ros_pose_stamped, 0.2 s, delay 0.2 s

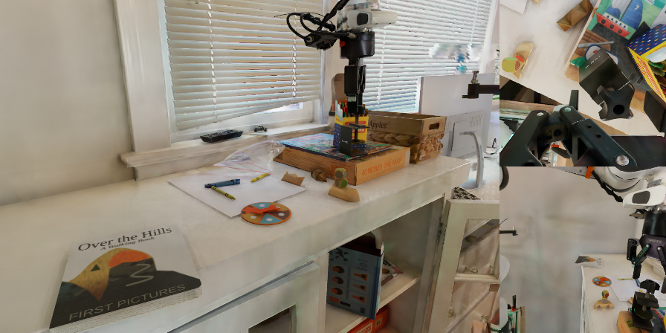R 408 -303 174, -3 -2 -100, 14 -99 2, 67. Camera 188 450 259, 55 -78 -29, -82 -57 -3
pose: {position: {x: 0.4082, y: -0.3026, z: 0.1742}, orientation: {x: 0.997, y: 0.068, z: -0.017, w: 0.011}}
gripper: {position: 0.0670}

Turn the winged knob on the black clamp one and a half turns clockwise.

pose: {position: {x: 0.4139, y: -0.3053, z: 0.1847}, orientation: {x: 0.888, y: 0.461, z: -0.012, w: -0.004}}
gripper: {position: 0.0667}
